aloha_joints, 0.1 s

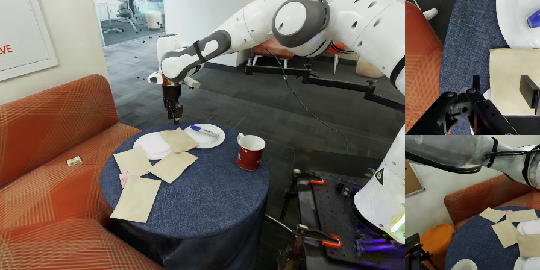R joints -41 68 24 -58 -26 121 -63, 687 -347 59, -1 1 -100, -70 71 1, 52. Camera 374 494 579, 18 -81 -56, -97 -22 2
[-0.711, 1.187, 0.421, -1.010, -0.446, 2.113, -1.103, 0.59]

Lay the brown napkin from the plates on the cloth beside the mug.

[-0.688, 1.283, 0.410, -0.922, -0.460, 2.131, -1.112, 0.59]
